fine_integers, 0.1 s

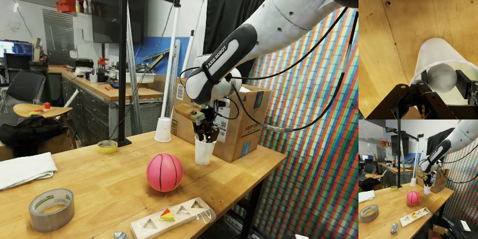R 553 -232 85, -3 -17 -99, 98 -20 0, 39. Camera 139 362 404, 66 -69 -30, -69 -71 10
55315,-23195,8501,23426,19142,-2026,3901

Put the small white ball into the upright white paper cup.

55492,-23346,8705,23417,19157,-2067,3900
